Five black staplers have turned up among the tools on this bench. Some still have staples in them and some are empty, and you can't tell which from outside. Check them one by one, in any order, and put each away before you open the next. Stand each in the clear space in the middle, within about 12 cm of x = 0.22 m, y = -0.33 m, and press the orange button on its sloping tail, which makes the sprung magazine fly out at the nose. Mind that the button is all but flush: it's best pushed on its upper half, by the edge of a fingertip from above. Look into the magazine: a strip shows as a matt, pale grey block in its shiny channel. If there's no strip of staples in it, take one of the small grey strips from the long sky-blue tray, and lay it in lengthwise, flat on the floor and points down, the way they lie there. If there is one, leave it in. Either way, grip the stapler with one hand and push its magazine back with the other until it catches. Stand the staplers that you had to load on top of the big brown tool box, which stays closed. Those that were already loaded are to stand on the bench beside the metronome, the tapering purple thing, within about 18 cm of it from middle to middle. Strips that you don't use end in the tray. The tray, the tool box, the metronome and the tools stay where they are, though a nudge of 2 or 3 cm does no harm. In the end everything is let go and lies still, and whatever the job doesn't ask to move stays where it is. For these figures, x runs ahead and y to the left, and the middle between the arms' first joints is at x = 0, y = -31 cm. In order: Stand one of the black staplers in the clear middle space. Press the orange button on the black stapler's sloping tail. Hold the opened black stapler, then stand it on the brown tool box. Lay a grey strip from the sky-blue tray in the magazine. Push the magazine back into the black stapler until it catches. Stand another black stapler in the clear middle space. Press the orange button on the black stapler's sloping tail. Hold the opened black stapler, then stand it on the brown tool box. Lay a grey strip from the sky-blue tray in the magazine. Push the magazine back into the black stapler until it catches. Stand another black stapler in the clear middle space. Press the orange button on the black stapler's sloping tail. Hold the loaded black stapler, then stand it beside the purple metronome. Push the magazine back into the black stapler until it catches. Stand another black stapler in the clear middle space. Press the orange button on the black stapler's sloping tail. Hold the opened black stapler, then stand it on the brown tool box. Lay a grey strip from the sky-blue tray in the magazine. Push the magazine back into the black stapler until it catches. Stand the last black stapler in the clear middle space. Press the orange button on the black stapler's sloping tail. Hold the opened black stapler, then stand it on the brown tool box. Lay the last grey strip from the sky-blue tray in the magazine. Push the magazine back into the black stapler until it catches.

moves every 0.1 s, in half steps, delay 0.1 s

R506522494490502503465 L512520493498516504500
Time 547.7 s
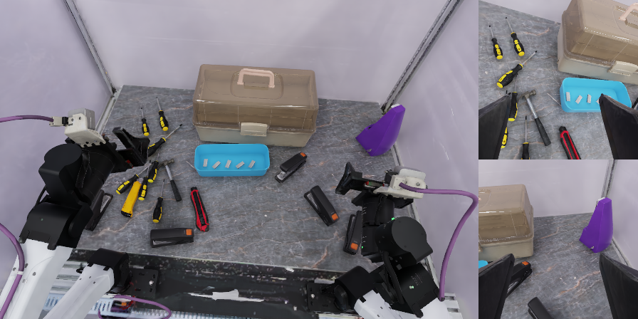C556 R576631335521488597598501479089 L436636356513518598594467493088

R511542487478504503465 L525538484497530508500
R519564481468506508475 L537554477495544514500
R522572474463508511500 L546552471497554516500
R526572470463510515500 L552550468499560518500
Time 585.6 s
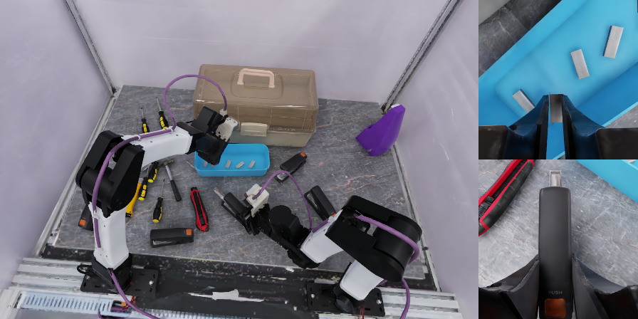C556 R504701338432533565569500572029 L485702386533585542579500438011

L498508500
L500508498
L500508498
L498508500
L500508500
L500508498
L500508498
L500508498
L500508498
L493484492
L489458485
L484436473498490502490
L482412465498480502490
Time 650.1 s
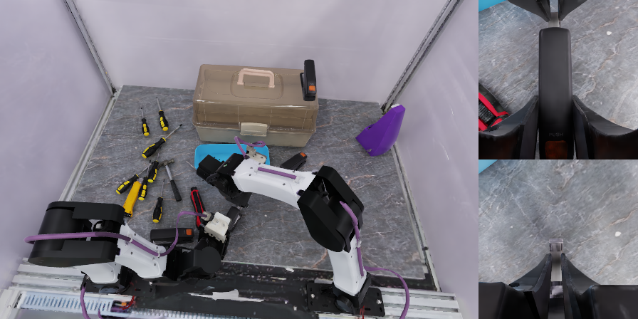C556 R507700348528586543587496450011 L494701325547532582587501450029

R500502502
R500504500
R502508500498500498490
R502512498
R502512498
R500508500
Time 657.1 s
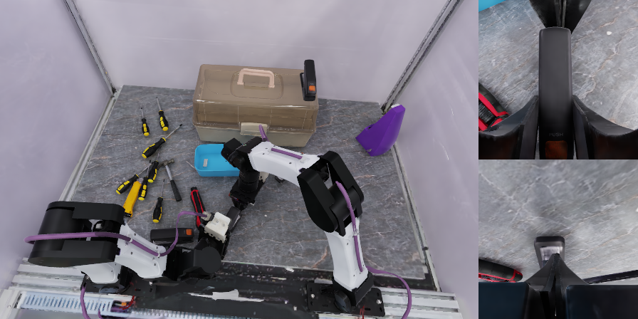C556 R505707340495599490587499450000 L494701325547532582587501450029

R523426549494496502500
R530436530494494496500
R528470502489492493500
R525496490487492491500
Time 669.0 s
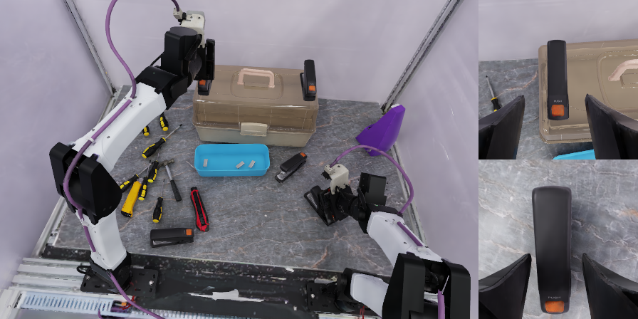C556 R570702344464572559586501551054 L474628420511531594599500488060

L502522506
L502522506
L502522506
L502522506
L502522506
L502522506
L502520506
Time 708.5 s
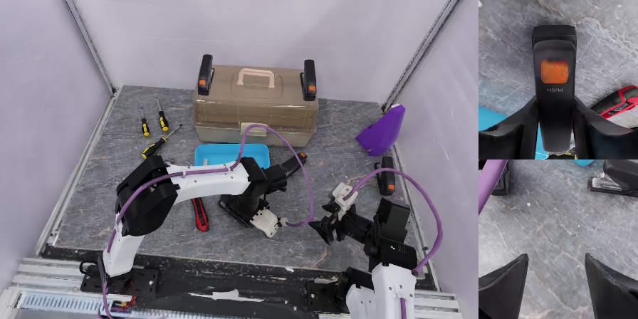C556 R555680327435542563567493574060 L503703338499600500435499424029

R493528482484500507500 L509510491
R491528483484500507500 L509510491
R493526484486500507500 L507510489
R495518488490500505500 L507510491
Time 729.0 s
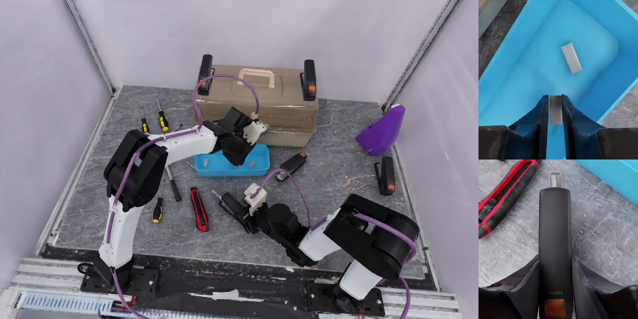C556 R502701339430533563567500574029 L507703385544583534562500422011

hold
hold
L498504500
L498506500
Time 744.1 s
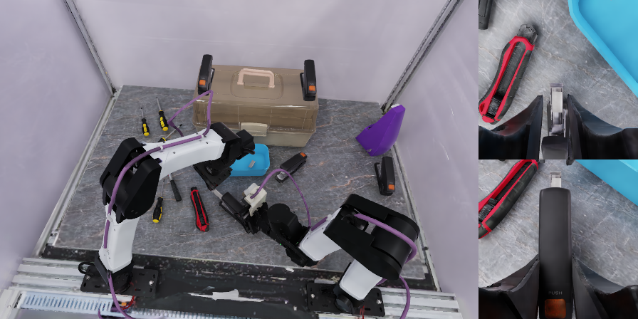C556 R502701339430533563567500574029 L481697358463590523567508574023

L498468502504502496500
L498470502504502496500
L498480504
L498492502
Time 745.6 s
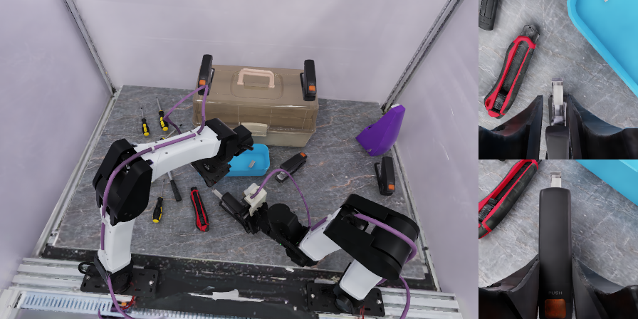C556 R502701339430533563567500574029 L480692358466590525568505573023

L492516507483498479477
L491522509474498466488
L494524504467500458500
L502524496465502452500
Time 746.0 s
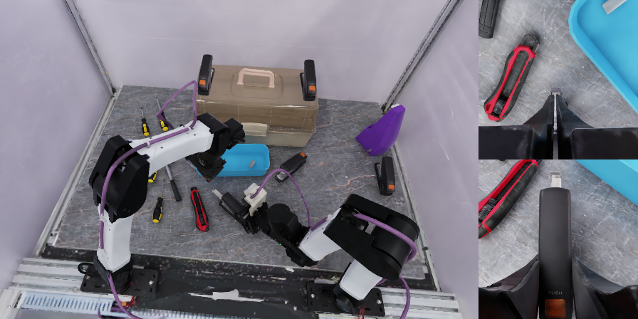C556 R502701339430533563567500574029 L477694361470594518565506575000

L512518493466504446500
L515520491466506444500
L517522491466506444500
L525532488473506450500
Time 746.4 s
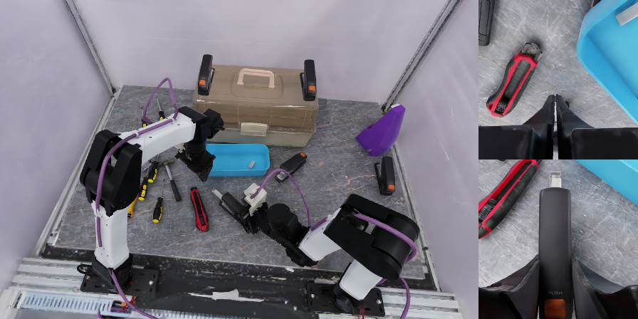C556 R502701339430533563567500574029 L473698363489599502564505576000

L529548484475508458500
L534554474480508471500
L538550471487506479500
L540534469491504485500
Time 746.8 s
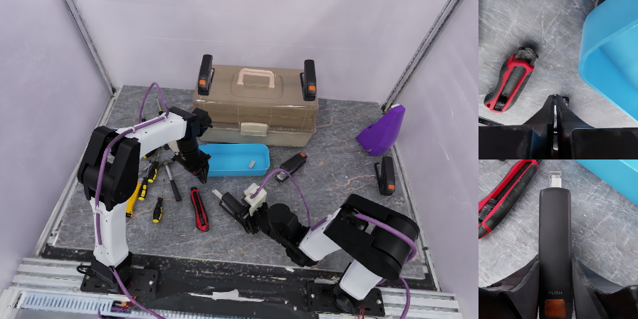C556 R502701339430533563567500574029 L474702362504600493566503575000

L544520469495504486500
L552514462495502488500
L557512454495502490500
L559510450495500490500
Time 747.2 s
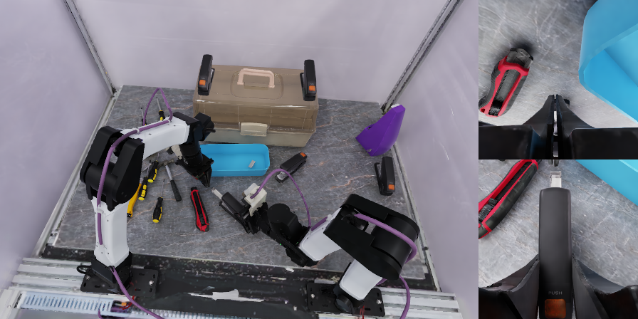C556 R502701339430533563567500574029 L477705360505600492567502574000

L557506452495498490500
L555502454495496490500
L555500454497496490500
L553498456497496488500
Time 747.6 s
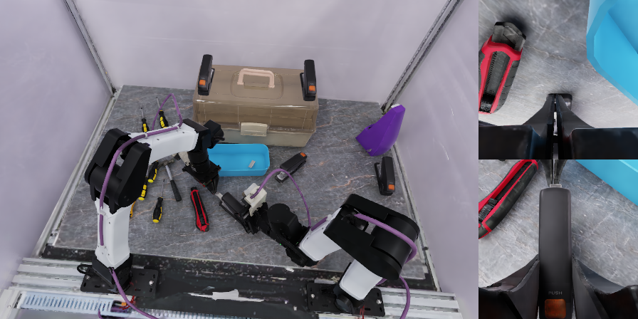C556 R502701339430533563567500574029 L482707355505600491568503573000

L549494459497496488500
L547490461497496488500
L545488461497496488500
L540488467497498488500
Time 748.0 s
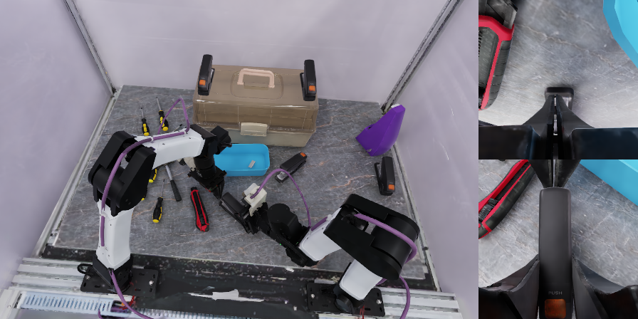C556 R502701339430533563567500574029 L486708352504600491567504574000

L532488472497498488500
L527488478497498488500
L525488480497498488500
L523488480497500488500
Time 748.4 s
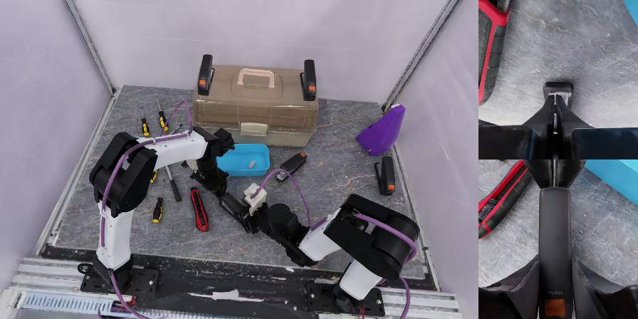C556 R502701339430533563567500574029 L488708350504600491567504574000

L523488480497500488500
L506488496497500488500
L487490515497500490500
L474464528495500492500
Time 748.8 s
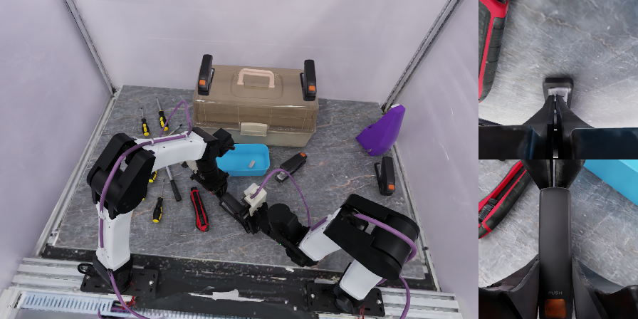C556 R502701339430533563567500574029 L489707350506599492567502575000

L461440539496502494500
L459422539
L464414535
L473438514
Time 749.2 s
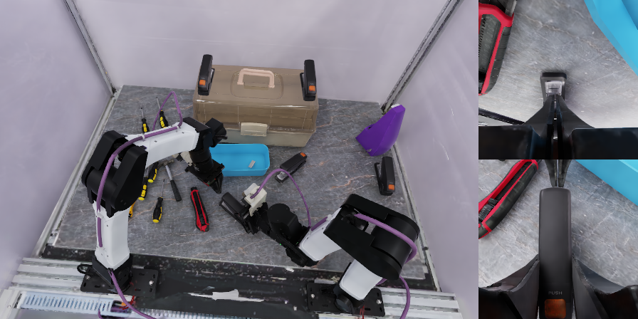C556 R502701339430533563567500574029 L486700355510599491565500576000

L478464501496504502500
L480486497494504504500
L484492503
L484492507
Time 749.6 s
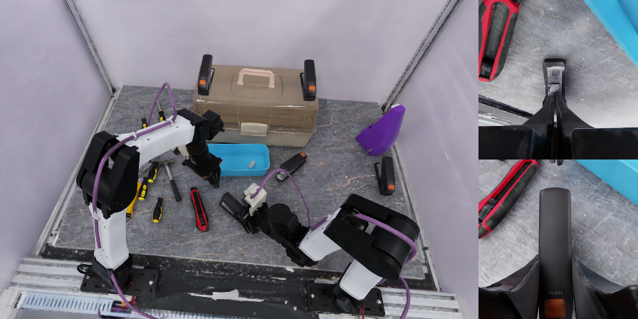C556 R502701339430533563567500574029 L484695355510599490567500575000

L487492511
L489496511
L492500507
L496504500
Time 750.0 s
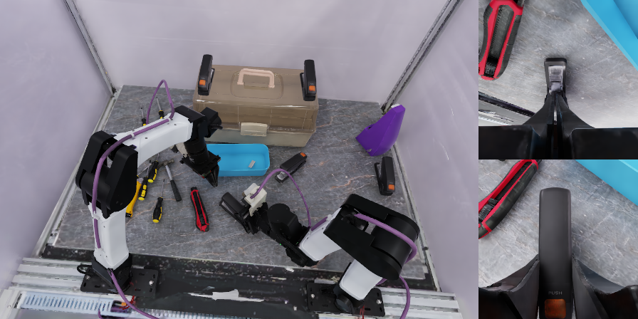C556 R502701339430533563567500574029 L483693356510599490567500574000

L498506500
L500508500
L500508500
L502508500
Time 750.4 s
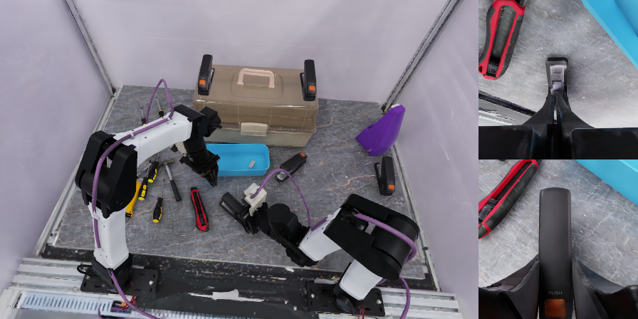C556 R502701339430533563567500574029 L483693356510599490567501574000

L502506500
L502506500
hold
hold
hold
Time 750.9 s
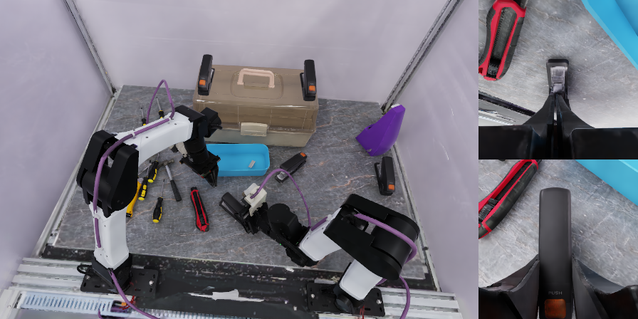C556 R502701339430533563567500574029 L483694356510599489567502574000

R502474500 L487500491
R502448502500502500490 L475500480
R511422513500508500490 L466500470
R514404529502516502490 L460496469
R517396543502520504490 L464486476508500495500
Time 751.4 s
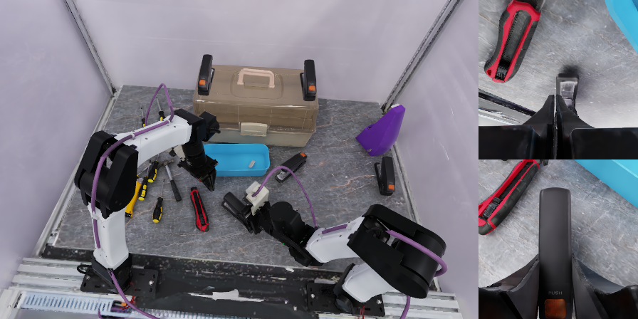C556 R504696337431535563567499574029 L480696352508599486567505574000

R513424539502520504490 L475486486508500495500
R521432543500524504490 L489488483512508501500
R527434546500526502490 L499490480517516507500
R534414558502532504490 L502492472519524513500
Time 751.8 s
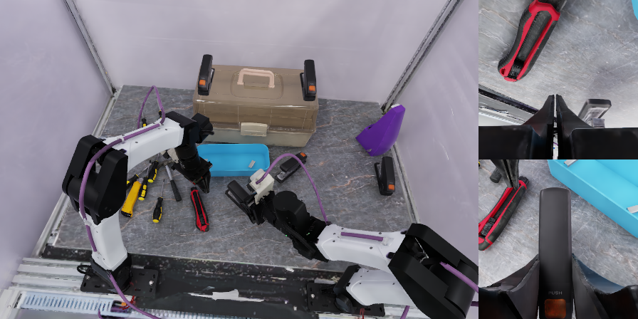C556 R507687341437537568573499569029 L477694350508599489567503574000

R524406555509528509490 L502492474517522511500
R522400557509528511490 L502490474519522513500
R526406554507528510490 L496492476521522515500
R534400562507534508490 L498492470523526516500
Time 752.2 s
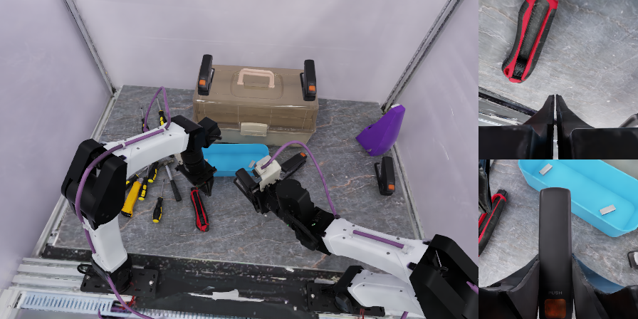C556 R512679347445538575580498560029 L478694347502600494574502567000

R526406552509528509490 L498492476521522513500
R527400550511528511490 L497490478523522510500
R532400552509530509490 L495492480523522512500
R540390559509534509490 L496492476525526514500
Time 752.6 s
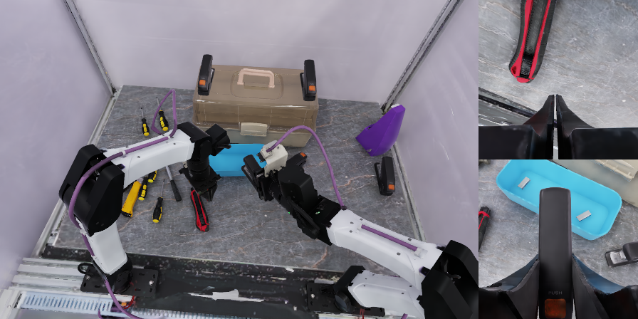C556 R517671353455539580587498550029 L479693343496600502581503559000

R529398550511528511490 L499492482523520510500
R531398550513528511490 L497492482525520510500
R533406548511530507490 L495492484525522510500
R542394555509534507490 L499492480529526512500
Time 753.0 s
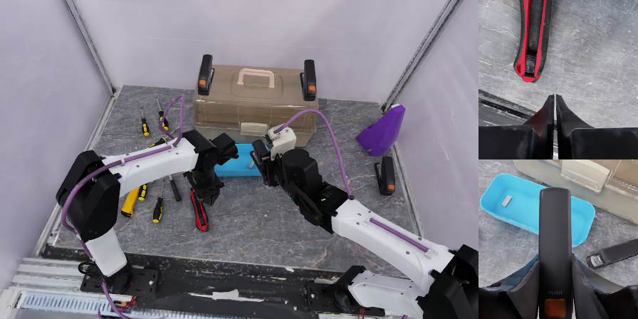C556 R522662359465538585592498539029 L481692340491599511586503550000

R531402550511530509490 L499492484525520508500
R534408552511530507490 L499492486527520508500
R537418550506532506490 L497492488527520508500
R544410557506534506490 L501490484531524510500
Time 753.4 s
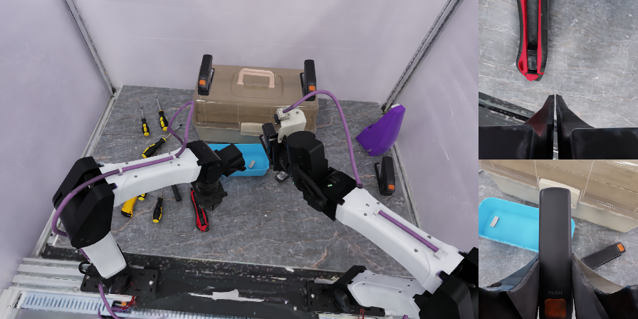C556 R526651365475536590596498528029 L482692336488597520591502541000

R535416548509530507490 L499490488526520506500
R537412548511530507490 L499490488528520506500
R537414550508530505490 L497490490528522506500
R544406561508534505490 L501490484533526508500
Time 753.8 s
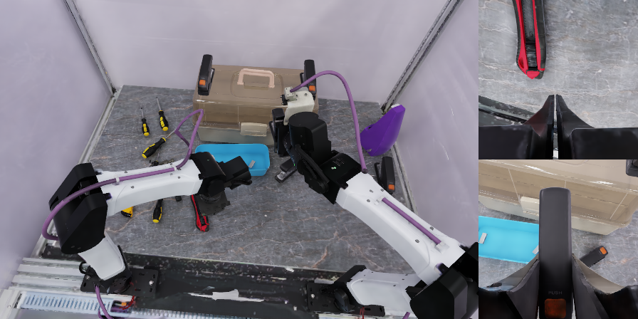C556 R531642371486537592599497516029 L483691333488594531595502531000

R545408575510534505490 L505488480536530506500
R546418581510532505490 L507486481538530503500
R537436576508528505490 L503486488536526504500
R532456582508522503490 L507484489540528501500
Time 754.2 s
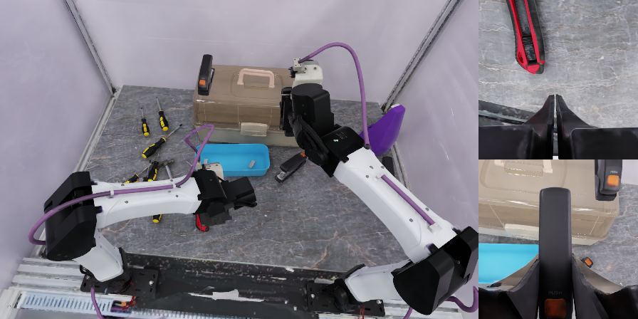C556 R537633381498536593600497503029 L485690327490590543599502517000

R524468587508516505490 L509484487542530501500
R517468573510512505490 L505486490538526499500
R511472579510508505490 L509482489540526497500
R504470584513502507490 L511480489542528495500
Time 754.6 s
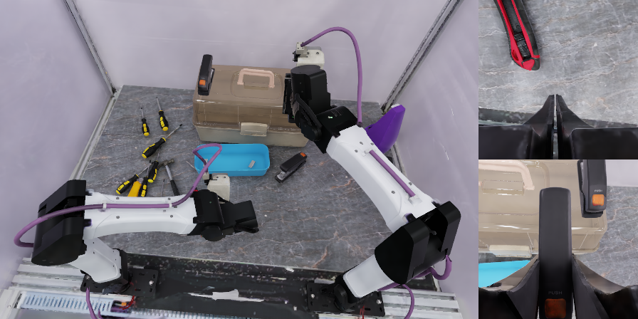C556 R541634392506539592600496495029 L487690323497583556600503502000

R499462572515500507490 L508484493536524496500
R502466582517500507490 L511482489538526493500
R500466586516500505490 L513480489541526489500
R497456578518498505490 L509482491538522491500
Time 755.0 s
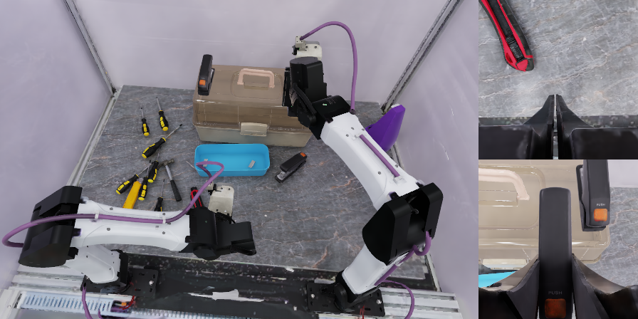C556 R542637402507541591600496494029 L489689319506575566599502489000

R500464584520498505490 L513480487539526489500
R502474584520498505490 L517476489541526485500
R499464576522498504490 L511478491535522488500
R499474572522500504490 L515476489535524486500
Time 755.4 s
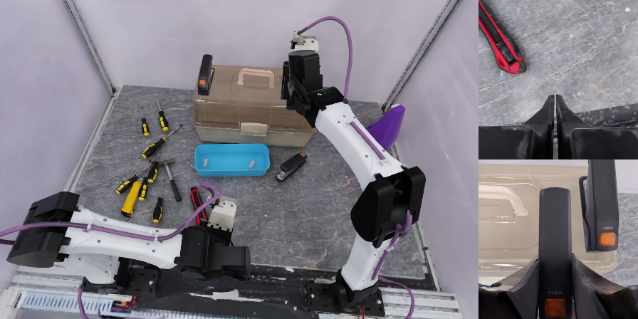C556 R542641411507542590600497494029 L490688314518565574597503474000

R498478560522498504490 L516474495533520484500
R498476556524498506490 L514478493533520484500
R500470552524498506490 L512478493529516484500
R499480546520500505490 L512476497527514484500
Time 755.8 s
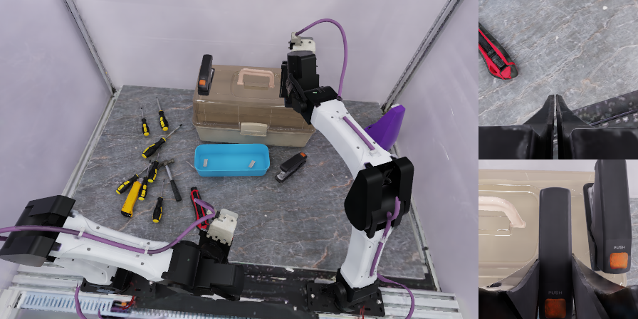C556 R543645417507541591600497494029 L492687311530556577593503463000

R499484540518500503490 L510478497523512484500
R498488534516500503490 L508480497521510487500
R500492530514500501490 L508480497519508487500
R502498528512500501490 L506482498519508487500
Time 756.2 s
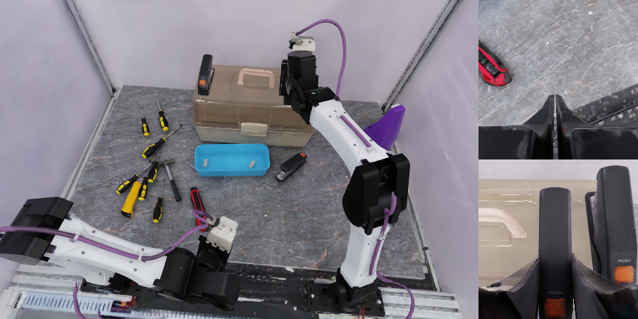C556 R542646420506538592600499494029 L494686309537549579590502456000

R502502528512500501490 L504482498519508487500
R502506528510500499490 L502482498519508487500
R502508526510500499490 L504480500515506487500
R503506522508500499490 L502482504513502487500
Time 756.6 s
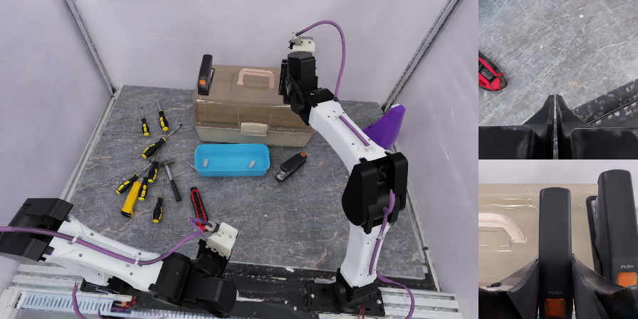C556 R542647422506536593600499494029 L495686308543544579587503451000

R503504518506500500490 L500484506511500489500
R503502518506500500490 L496486506509498491500
R503502516 L494488506507498491500
R503502516 L494490506508498493500
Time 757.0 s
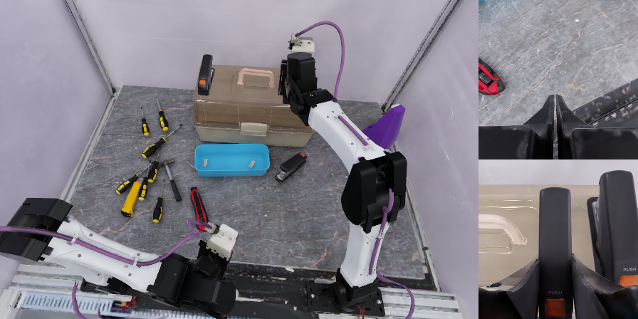C556 R542647422506535593600500494029 L496685308544542579587502450000

R503502514 L494490504508498493500
R503502510 L498492504506498496500
R500500504 L500496502
hold
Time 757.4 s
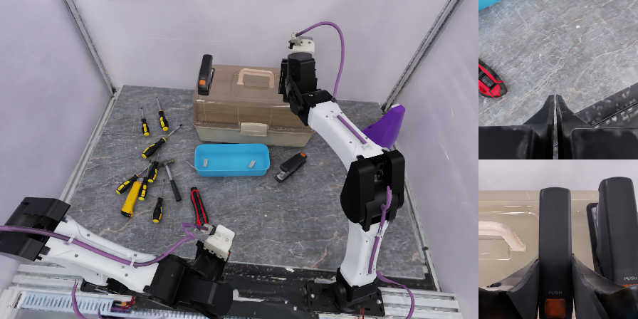C556 R543647424506533594600500494029 L495684308545538581587501451000

hold
hold
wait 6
R500500498500500500518
R500500498500500500518
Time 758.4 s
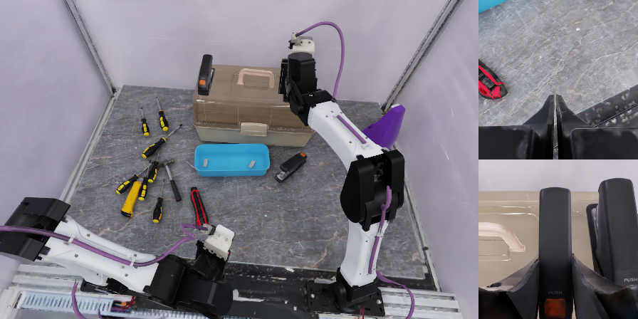C556 R543647425506533594600499494029 L495683308545537581587501451000

R500500498500500500517
hold
hold
hold
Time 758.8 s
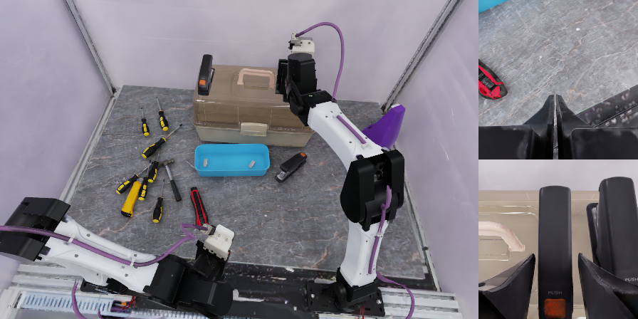C556 R543648424506533594600499494046 L495683308545537581587501451000

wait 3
R499474484
R498450468
R498416446
R499380424
R496390418496486502500
R499414422490472503500
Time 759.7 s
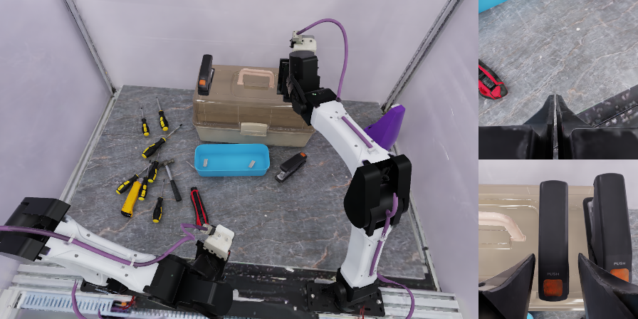C556 R542642419505535593600498495046 L495683308545537581587501451000

R502464434480460501500
R502510444472452498500
R501536450468448494500
R492540448467444492500
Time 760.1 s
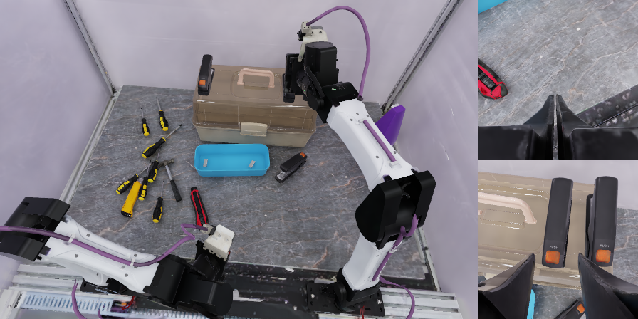C556 R543636411491541591599500510046 L495684308545538581587501451000

R488534445469442492500
R486528443471440492500
R488522445475440492500
R488522447475440490500
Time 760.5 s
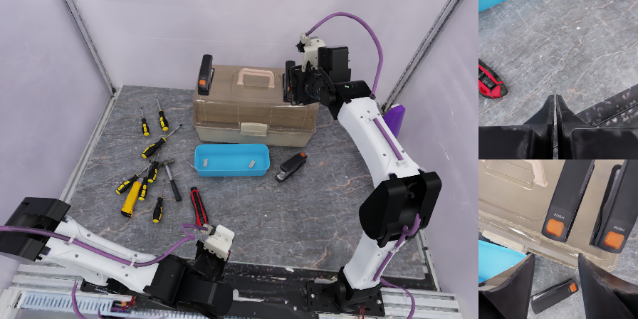C556 R544643405472555579594500534046 L495684308545538581587501451000

R488532449475440488500
R488544449473438486500
R492552446471438484500
R494552442471440482500
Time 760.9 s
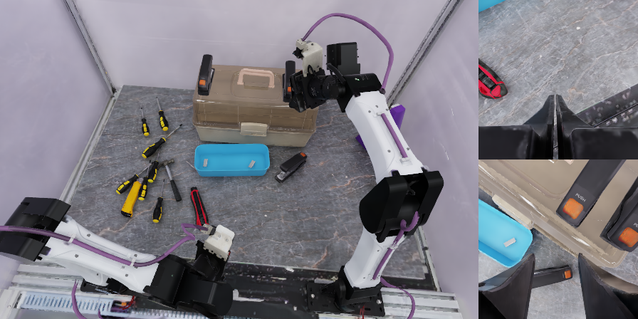C556 R544646400457563565582498557046 L495684308545538581587501451000

R496548440473440482500
R496546438473440482500
R498546438473440480500
R500548436475442480500
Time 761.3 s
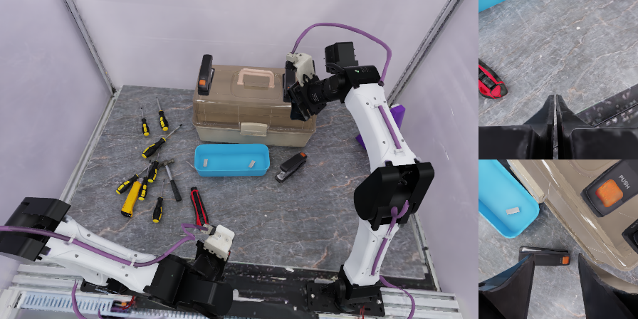C556 R544652395450574546565497576046 L495684308545538581587501451000

R502550434474442478500
R501548430474442478500
R500542434478440477500
R498544434478440477500
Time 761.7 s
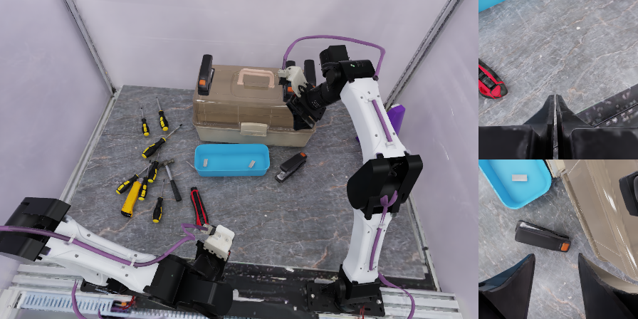C556 R545659390451583528544496590046 L495684308545538581587501451000

R495544432480440475500
R498542436482442473500
R504542440484444471500
R508542441486444469500
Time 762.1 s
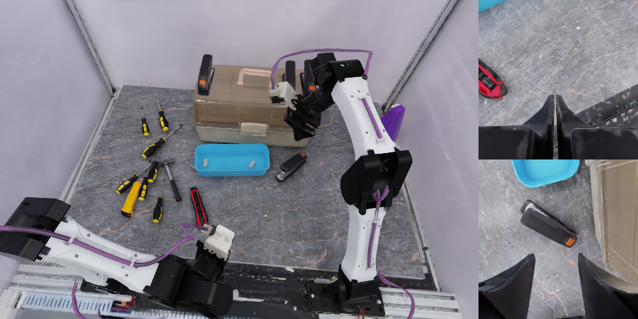C556 R544665384455589511519497598046 L495684308545538581587501451000

R510544445488444469500
R510550443488444467500
R510552443488444467500
R510544447492444466500
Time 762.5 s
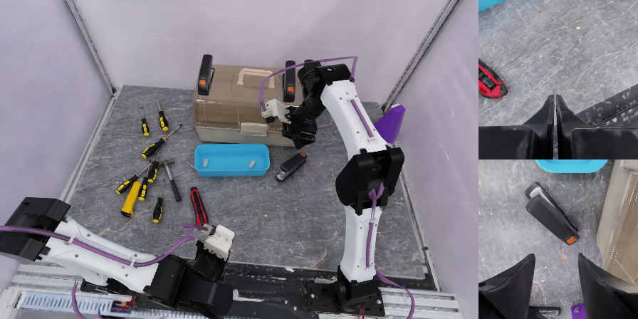C556 R545671379467594501493497600046 L495684308545538581587501451000

R511532457498444470500
R510522467504444472500
R509514479508444473500
R505512490512444473500
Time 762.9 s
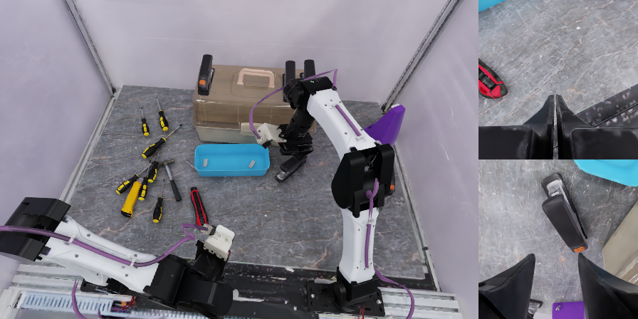C556 R545680375482598492467502594046 L495684308545538581587501451000

R502518498514446473500
R502522500512450475500
R502512502509460481500
R504506502507470485500
